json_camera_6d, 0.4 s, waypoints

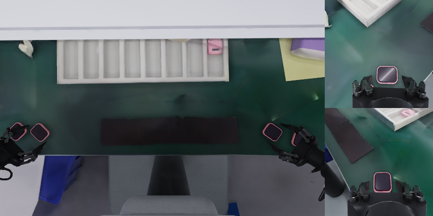R 340 78 942, -50 -39 78, 56 -82 -5, 65. L -383 82 955, 35 -37 86, 71 70 1, 72. Camera 967, -2 5 -100
{"right": {"position": [0.340, 0.078, 0.942], "rotation": [-0.659, -0.412, -0.629, 0.565, -0.824, -0.053], "gripper": 0.065}, "left": {"position": [-0.383, 0.082, 0.955], "rotation": [0.608, -0.608, -0.512, 0.713, 0.701, 0.013], "gripper": 0.072}}

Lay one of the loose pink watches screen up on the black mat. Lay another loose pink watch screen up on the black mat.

{"right": {"position": [0.333, 0.075, 0.952], "rotation": [-0.659, -0.412, -0.629, 0.564, -0.824, -0.051], "gripper": 0.029}, "left": {"position": [-0.380, 0.078, 0.966], "rotation": [0.612, -0.603, -0.511, 0.712, 0.701, 0.025], "gripper": 0.037}}
